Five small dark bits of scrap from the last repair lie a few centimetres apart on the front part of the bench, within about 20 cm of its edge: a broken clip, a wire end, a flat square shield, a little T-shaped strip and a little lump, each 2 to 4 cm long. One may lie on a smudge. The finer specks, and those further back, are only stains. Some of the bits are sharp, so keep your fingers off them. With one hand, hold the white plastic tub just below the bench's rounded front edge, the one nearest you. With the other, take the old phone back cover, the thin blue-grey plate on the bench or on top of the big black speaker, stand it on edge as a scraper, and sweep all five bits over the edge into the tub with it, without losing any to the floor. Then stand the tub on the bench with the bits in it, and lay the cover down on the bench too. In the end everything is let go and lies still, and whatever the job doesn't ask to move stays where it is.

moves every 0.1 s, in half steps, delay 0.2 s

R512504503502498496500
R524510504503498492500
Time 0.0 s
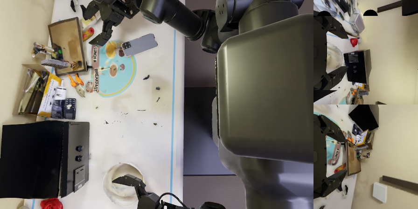C580 R430664347422559480476501597108e552655340 L455664200405527512512499599108e602639184

R551520511505496484494
R573528513509492477494
R594536522512490473488
R606540527512490469491
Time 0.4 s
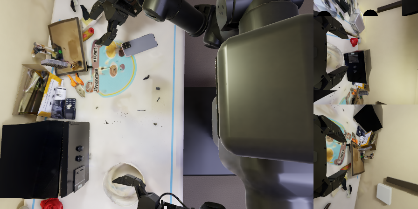C580 R439668348430568480473501596105e555652346 L455664200405527512512499599108e602639184

R606546527510492471489
R600546526511492477493
R593550520507494482493
R587550521503496488500
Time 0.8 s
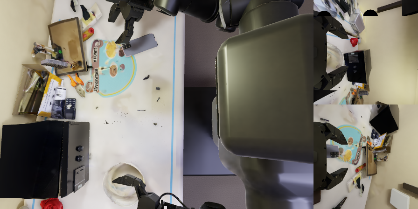C580 R459676353445581481467499594093e567646355 L455664200405527512512499599108e602639184

R583552519501498492494
R585556521503500492500
R577548517503500492495
R569542516501500492500
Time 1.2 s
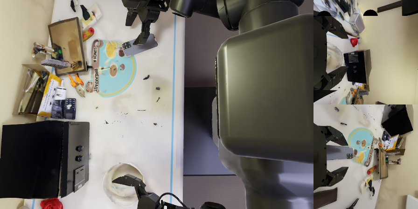C580 R476687356451585481464499593086e584641352 L455664200405527512512499599108e602639184

R549530513
R535522510
R516510505
R508506503
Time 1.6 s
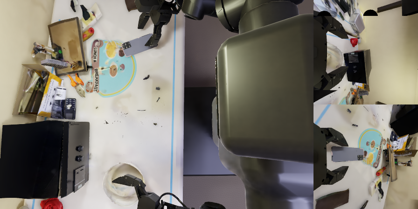C580 R485692358453586482464500593083e593639348 L455664200405527512512499599108e602639184

hold
hold
hold
hold
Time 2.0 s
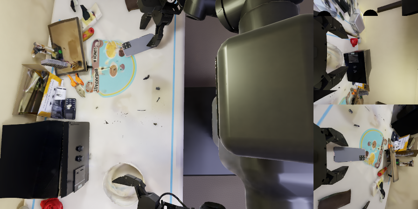C580 R485693358453587482464500593083e594638347 L455664200405527512512499599108e602639184

R502506498
R504510496500498500500
R504510494
R505512492
R503514490
R505514492e507490510
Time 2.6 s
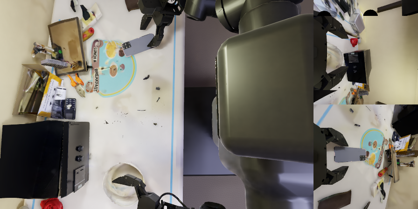C580 R486695358453586482463500593083e595637347 L455664200405527512512499599108e602639184

R504512494500498498500e505488514
R506512496
R502510498
R502512496
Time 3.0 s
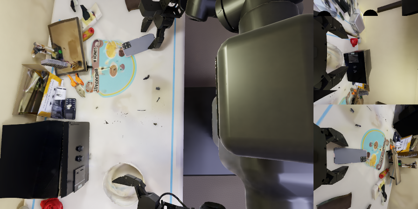C580 R486697357454587481463500593083e596637347 L455664200405527512512499599108e602639184

R502516498
R502512498e505492510
R502512498e505490512
R502514500
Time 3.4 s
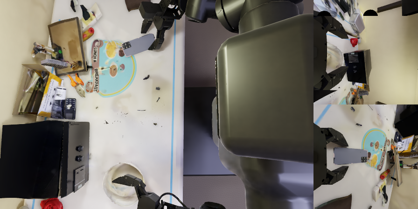C580 R486699356454587481463500593083e596636347 L455664200405527512512499599108e602639184

R502514500
R500500500500500500500
R500500500
R502500500
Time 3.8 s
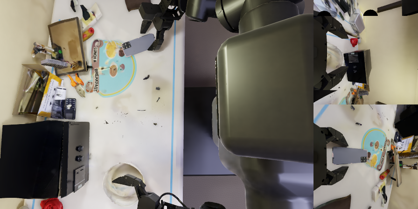C580 R485699356453586481462499592085e597636348 L455664200405527512512499599108e602639184

hold
R500500500500500500476
R500498500500500500476
R502502502500500500481
R506502502500500498490
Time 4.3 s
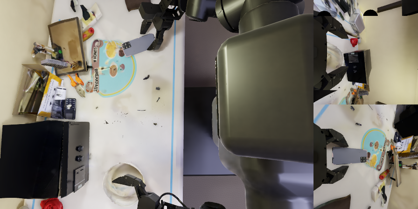C580 R485698356452586481462499592072e597635348 L455664200405527512512499599108e602639184

R506502502500502498490
R506502502500502498490
hold
hold
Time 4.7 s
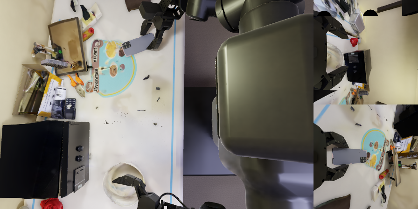C580 R485698356452586481462499592072e597635348 L455664200405527512512499599108e602638183

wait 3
R502494498 L502498504500504500500
R500486496 L504496506500510498500
R493464480502494506490 L509490513500520496491e492478432
R484446467507488514490 L511486517500528494491e489470417
R476432441512478525490 L515482523498536494484
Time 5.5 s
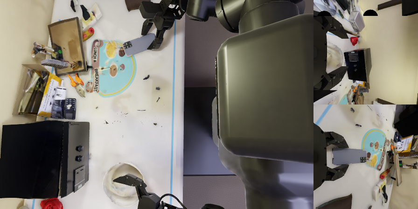C580 R486696355453586481462499592072e598634348 L456664202406529519520498598107e601637178

R473426422516468535490e554450493 L520480525499540492488
R473426397521460543490e564428498 L520478525499542492484
R477428389523454547490 L517478523500542494489
R478436379523452547490 L515478523500542494484
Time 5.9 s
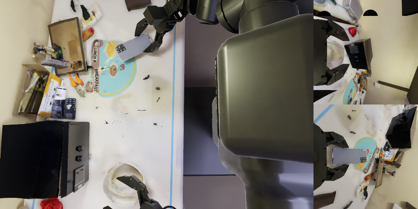C580 R479679339434572480445472579072e606625348 L461659210419534549550495586089e596632162

R476444379523452549490 L515482521497540492489
R476458373523450549490e485478551 L515480521497540492484
R474470373525450551490e462504559 L515480521500542494489
R472476370525448551490 L515480521500542494484
